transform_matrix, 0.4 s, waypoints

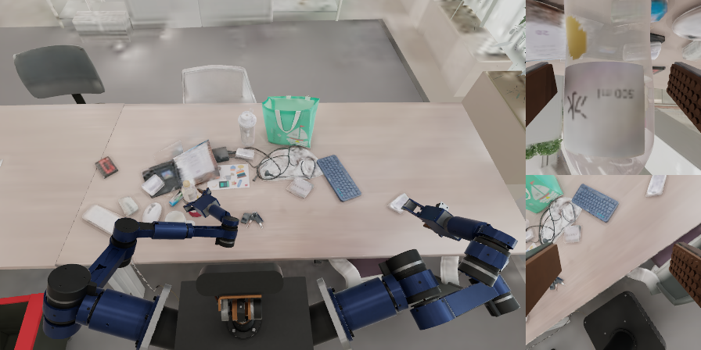R 236 -510 517, 56 -1 -83, -53 -77 -35, 75. L 554 249 134, 64 58 -50, -67 74 -1, 74. Camera -174 -27 1368, 56 -3 -83, -4 -100 1
right matrix: 0.629 -0.534 0.564 0.236 -0.639 -0.769 -0.015 -0.510 0.442 -0.351 -0.825 0.517; gripper: 0.075
left matrix: -0.362 -0.674 0.644 0.554 -0.339 0.739 0.583 0.249 -0.868 -0.007 -0.496 0.134; gripper: 0.074

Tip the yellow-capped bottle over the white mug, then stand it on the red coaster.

left matrix: -0.364 -0.671 0.646 0.513 -0.343 0.742 0.576 0.208 -0.866 -0.012 -0.501 0.186; gripper: 0.075
